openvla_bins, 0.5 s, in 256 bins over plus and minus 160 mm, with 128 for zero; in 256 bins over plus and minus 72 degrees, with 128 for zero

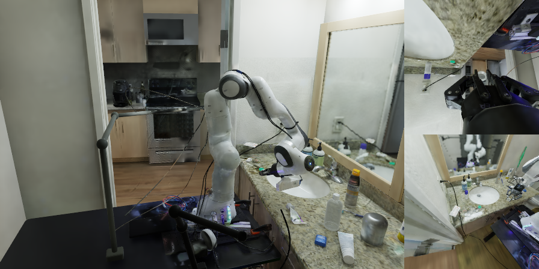R 337 211 1465, -38 25 89, -90 11 -41, 30. Camera 744, 0 -95 -30

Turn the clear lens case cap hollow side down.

133 128 170 102 119 110 1
